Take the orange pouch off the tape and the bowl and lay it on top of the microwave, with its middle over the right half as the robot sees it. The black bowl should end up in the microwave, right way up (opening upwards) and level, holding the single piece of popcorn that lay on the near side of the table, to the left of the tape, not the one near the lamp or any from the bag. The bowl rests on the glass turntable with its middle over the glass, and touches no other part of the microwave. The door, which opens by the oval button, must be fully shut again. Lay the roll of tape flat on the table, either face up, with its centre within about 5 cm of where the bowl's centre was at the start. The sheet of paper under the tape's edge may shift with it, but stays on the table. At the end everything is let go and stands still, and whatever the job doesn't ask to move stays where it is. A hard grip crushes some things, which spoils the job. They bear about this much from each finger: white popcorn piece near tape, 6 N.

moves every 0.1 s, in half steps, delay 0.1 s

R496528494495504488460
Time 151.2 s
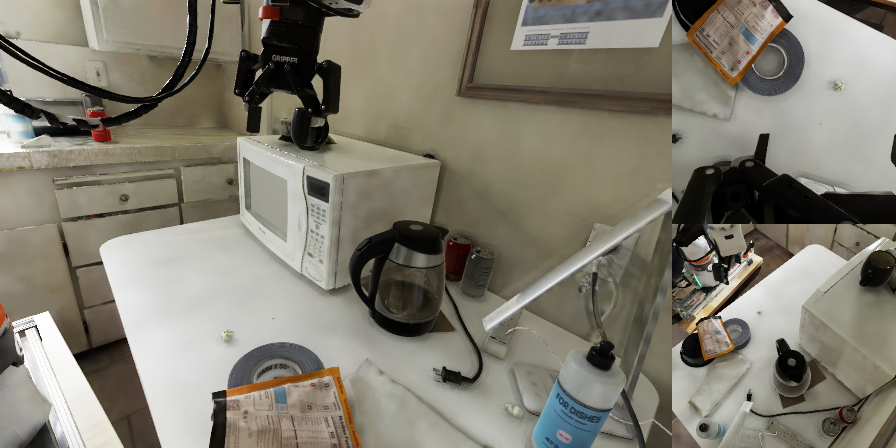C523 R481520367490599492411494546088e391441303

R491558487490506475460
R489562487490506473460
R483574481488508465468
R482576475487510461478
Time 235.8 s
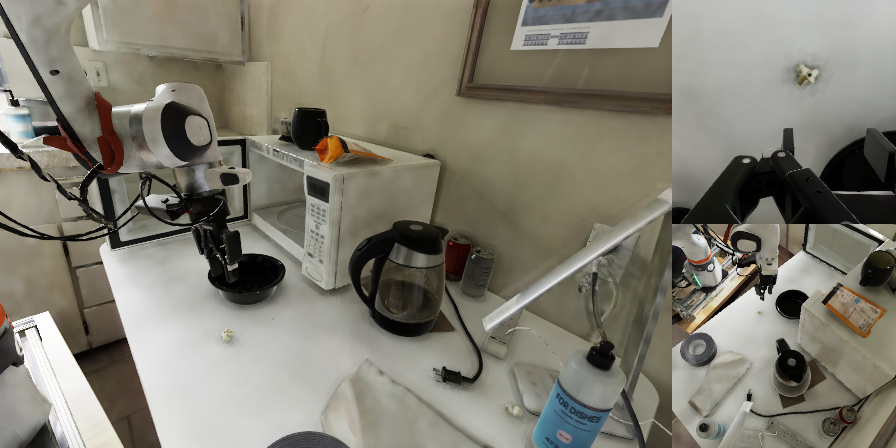C523 R452591390518598489428521566056e406440330

R521518454514536533500
R516534463512528525500
R508546473509522519500
R499548484505514514500
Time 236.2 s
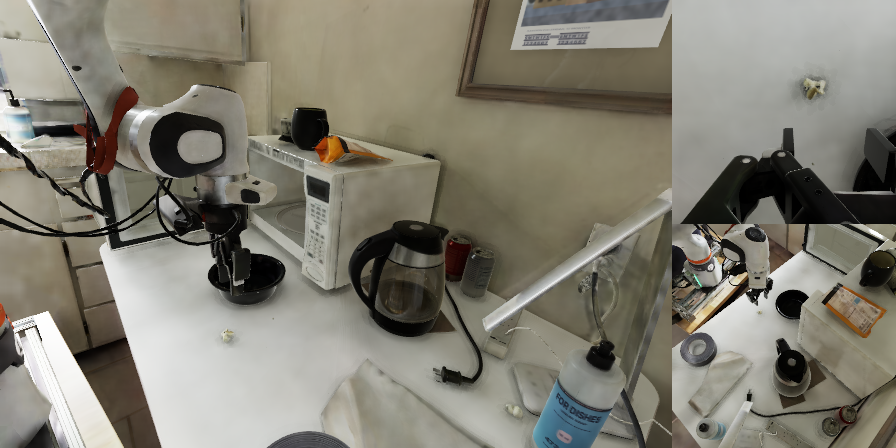C523 R456592385503600495438506578056e408440328

R493554492503508508500
R494554498500502506500
R494552498
R494550498498502504500
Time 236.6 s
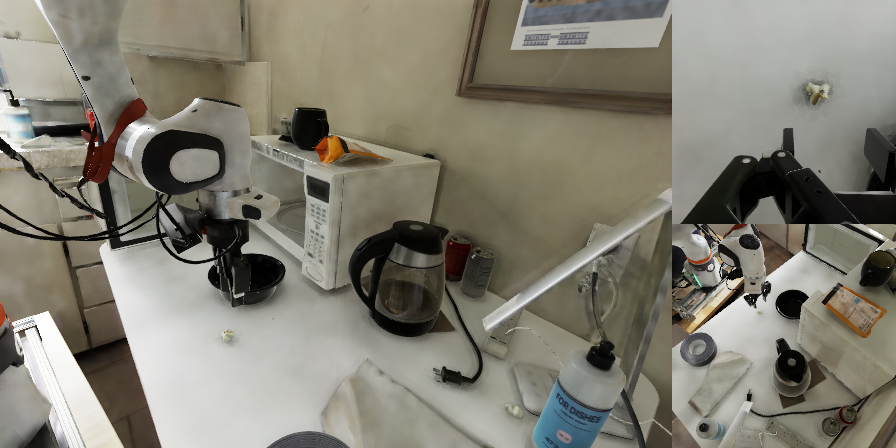C523 R457596383501600499442501582056e411441330

R496546498
R496544498
R496542498498502504500
R496542498
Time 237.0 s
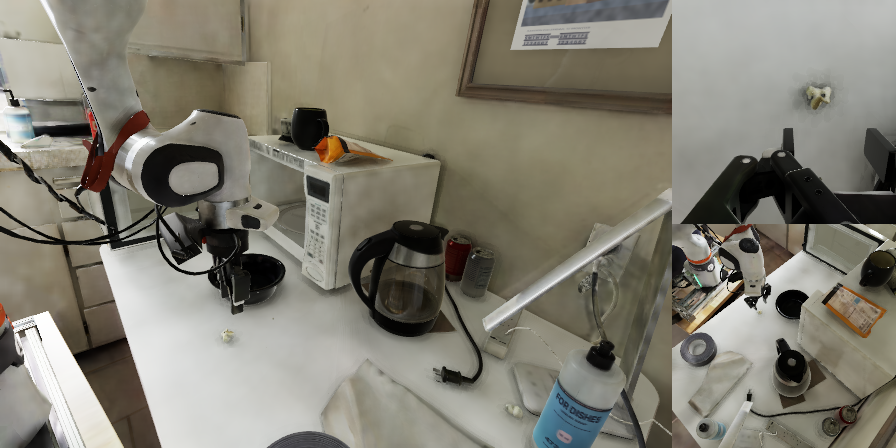C523 R457600383501600500442500582056e414442334

R496536498
R496530496
R496524496
R496522498
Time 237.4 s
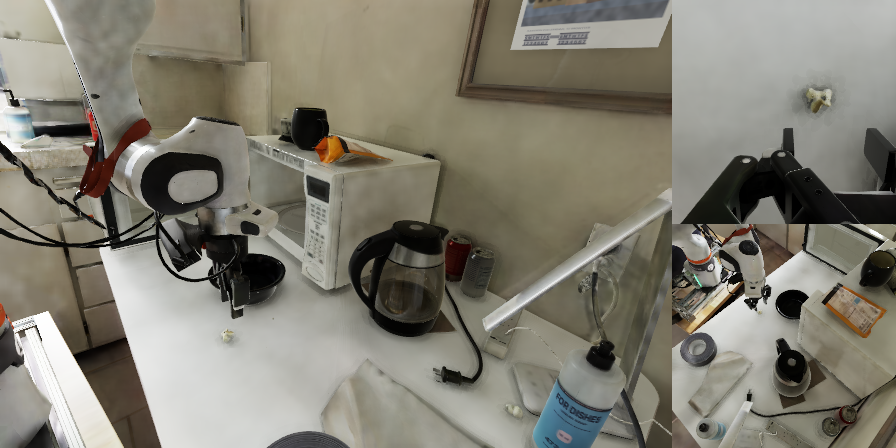C523 R457603383501600501442500582056e417443336

R498520498
R496520498
R498518498
R500514502
R502508506
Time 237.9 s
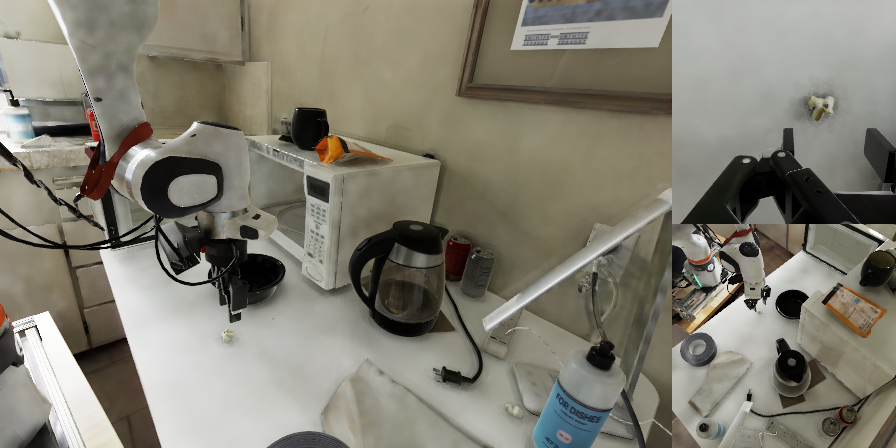C523 R456605382500600500443500582056e418443338

R502504506
R502500504
hold
R498496500
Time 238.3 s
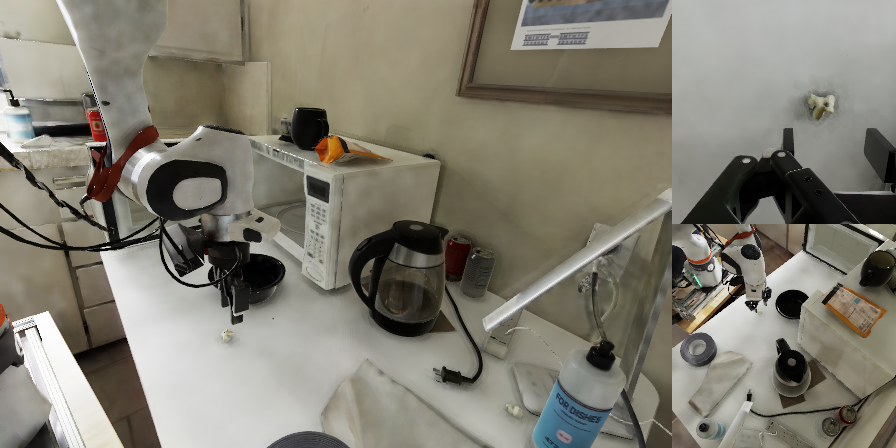C523 R456606383499600499443500582056e420444339

R498496500
R498496500
R498496500
R498496500
R498496500
R498496500
R498496500
R496496500
R496496498
R496496498
R496496498
R496498496
R496498496
R496500496
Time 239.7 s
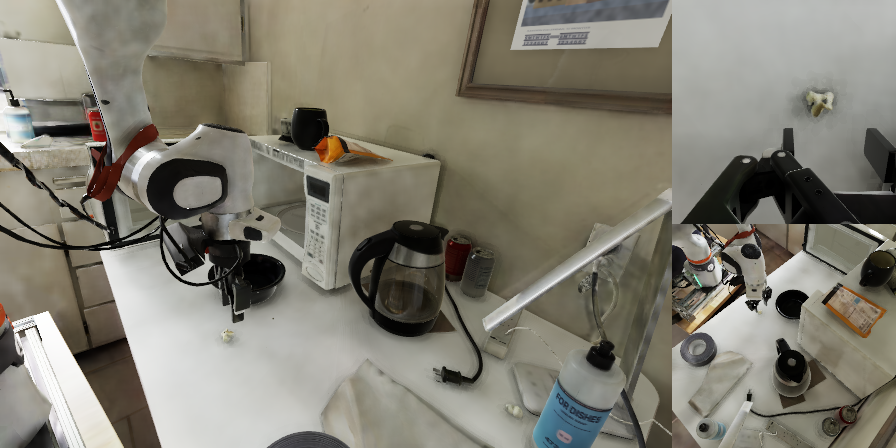C523 R457606383500600500443500582056e419444339

R496500496
hold
hold
hold
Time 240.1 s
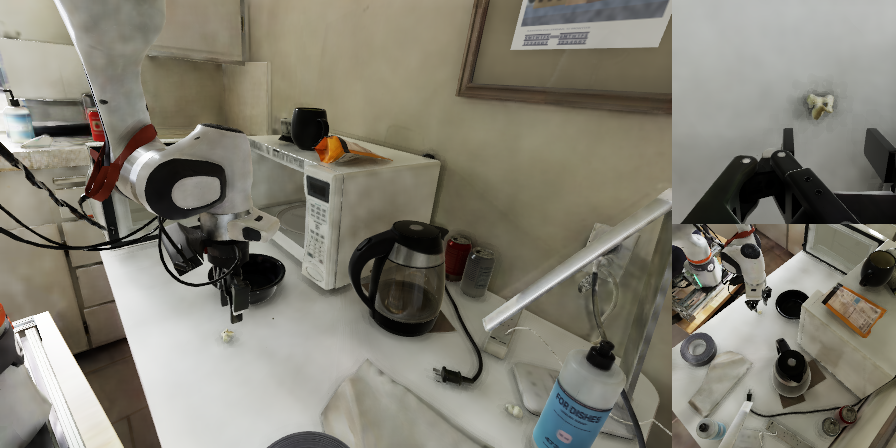C523 R456606383499600500443500582056e419444339

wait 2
R494518496
R490536495
R490536495
R494546498502502498500
R498550500
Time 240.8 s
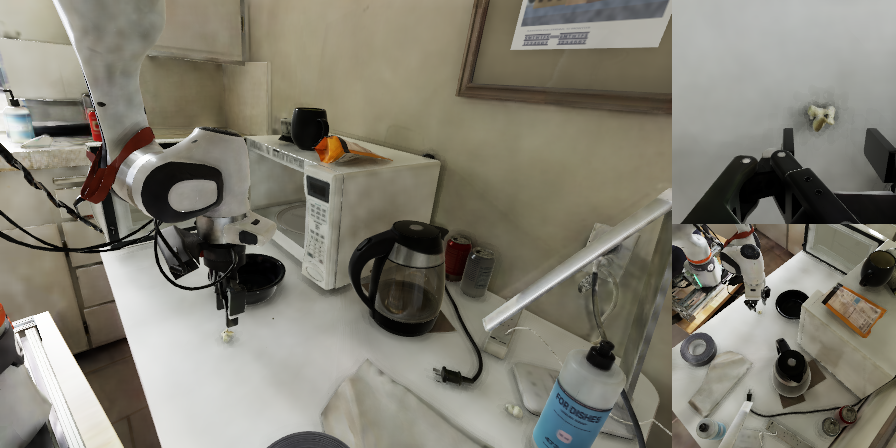C523 R454607381498600499443500582056e420444340

R500546502
R504546502
R506542504
R510540505
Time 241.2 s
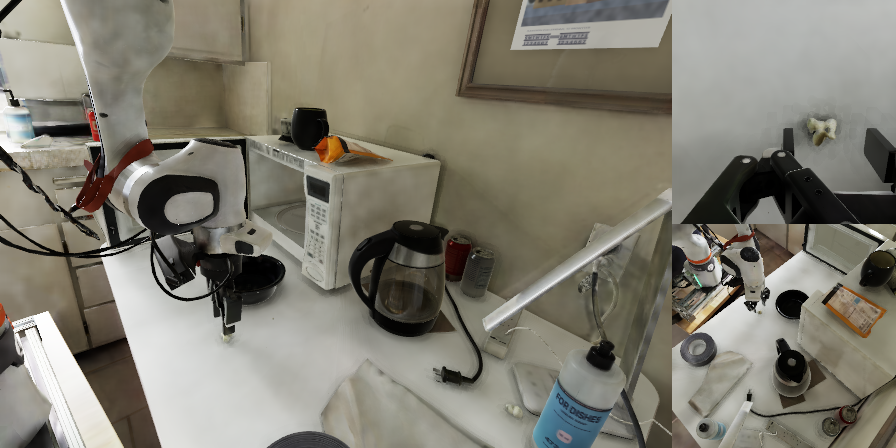C523 R453611381498600499443500582056e423446344

R511538507
R513538507
R513538509
R515536509
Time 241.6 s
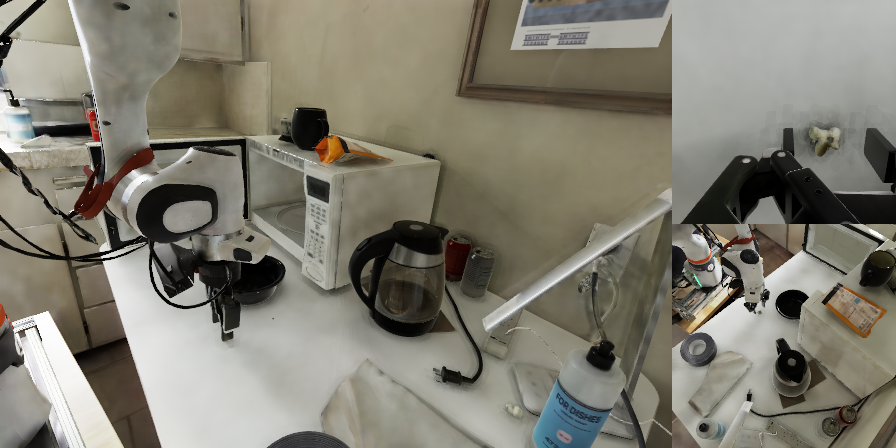C523 R452614380498600499443500582056e425448346

R515530511
R515526511
R515522511
R513518509
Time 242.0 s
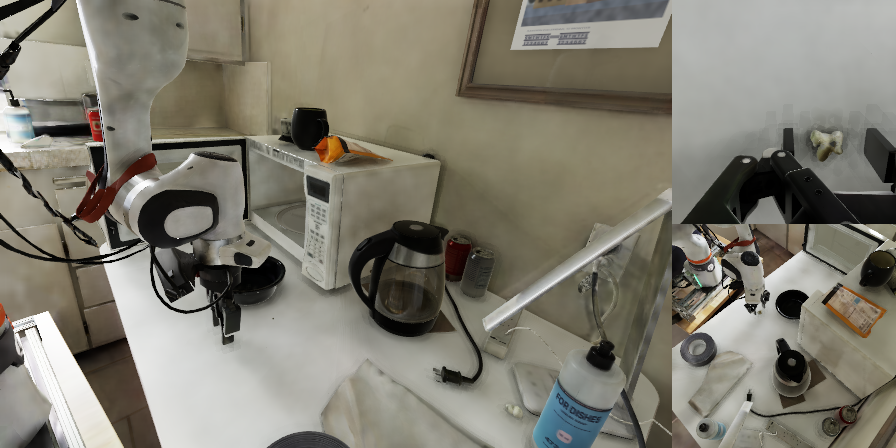C523 R452616380498600499443500582056e427450348

R513518509502502496464
R513518509502502496464
R511516507502502498468
R506514504500502498478
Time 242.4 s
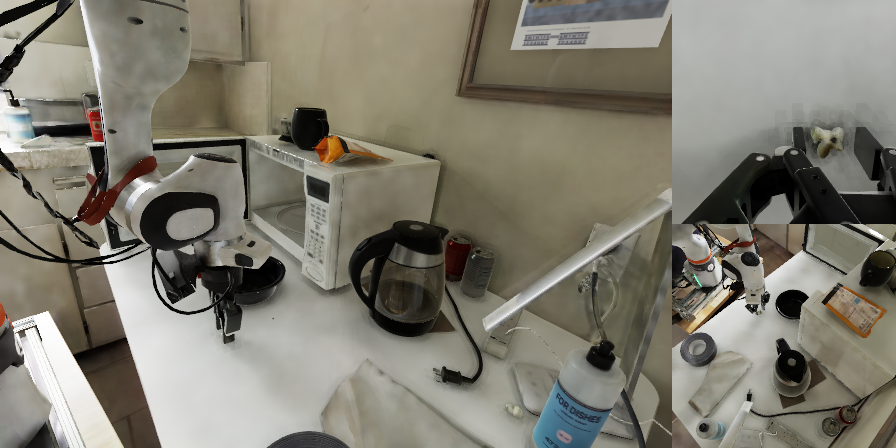C523 R453617381499600499444500583037e428450350

R504508502500500500488
R504502500
hold
R500496500
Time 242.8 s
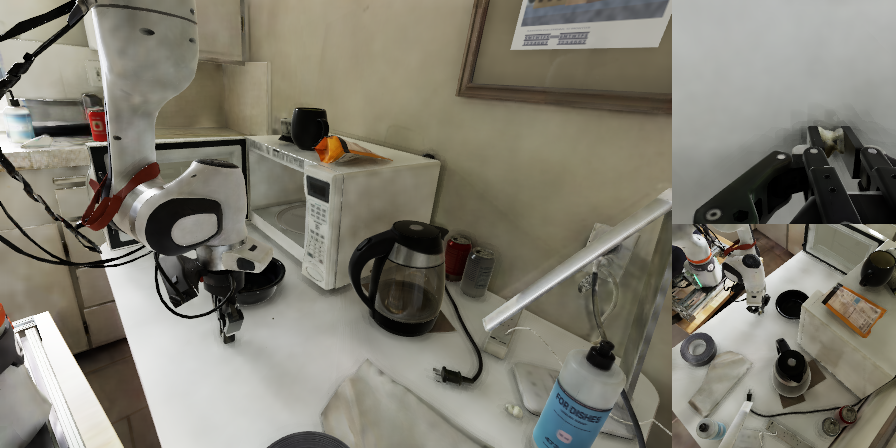C523 R454619382500600499444500583020e429452352

R500494498
R500494498
R500496498
R500496498
R498494498
R498496500
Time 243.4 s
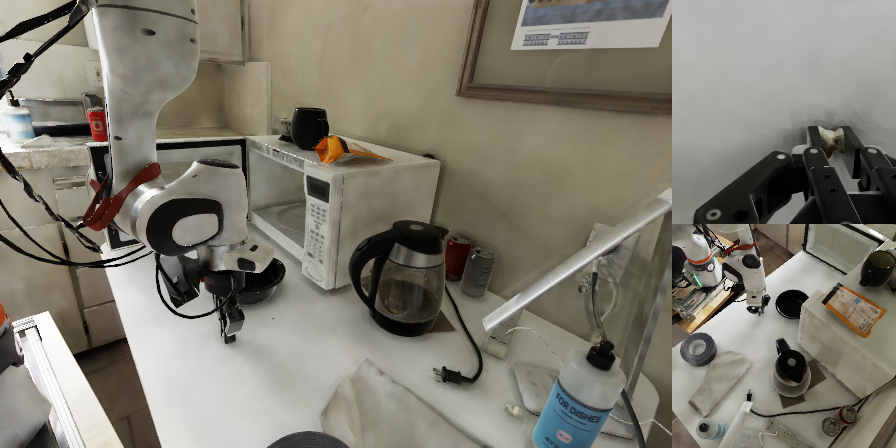C523 R454619382500600499444500583020e429452352

R496494500
R496496500
R498496500
R498496498
